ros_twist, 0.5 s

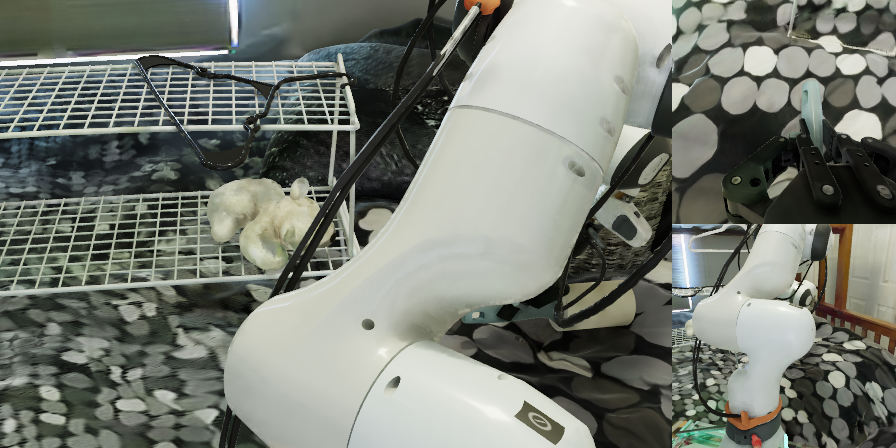R 587 164 379, -34 39 -85, 71 71 4, 21. Camera -400 -218 1081, 73 48 -49, 55 -83 0

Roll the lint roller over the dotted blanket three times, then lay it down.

twist: {linear: {x: -0.132, y: -0.132, z: 0.006}, angular: {x: 0.08, y: 0.09, z: -0.01}}
gripper: {position: 0.000}
